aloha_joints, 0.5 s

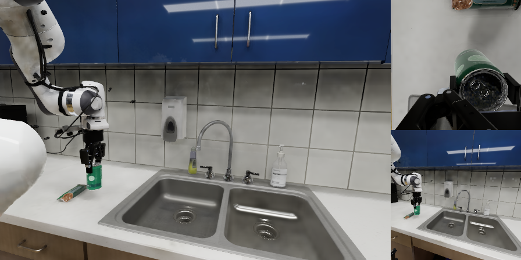R joints 49 18 -27 -120 13 134 92, 523 231 139, -3 1 -100, 98 19 -3, 59. Camera -101 -347 432, 96 24 -15, 25 -97 3
[0.862, 0.316, -0.467, -2.095, 0.220, 2.334, 1.598, 0.68]

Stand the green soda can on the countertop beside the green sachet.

[0.832, 0.428, -0.392, -2.040, 0.244, 2.413, 1.631, 0.21]
